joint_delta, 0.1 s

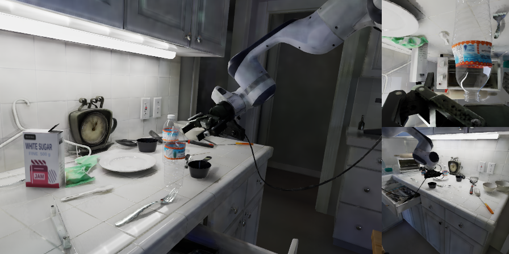R joints -24 24 8 -107 70 117 -126, 680 2 161, 38 79 -47, -91 42 -3, 85. Camera 254 670 341, 53 -83 -19, -84 -54 7

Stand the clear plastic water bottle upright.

R496471500465502490511499
